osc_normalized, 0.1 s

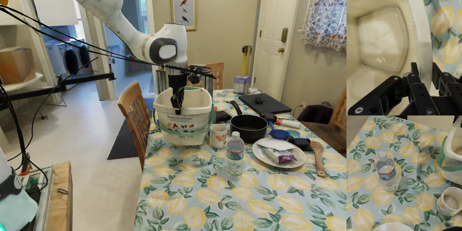R 610 204 239, 2 5 -100, -64 -77 -5, 19. Camera 286 -528 600, 34 84 -43, 91 -40 -6

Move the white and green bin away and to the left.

[0.007, -0.001, -0.018, 0.000, 0.000, 0.000, 1.00]
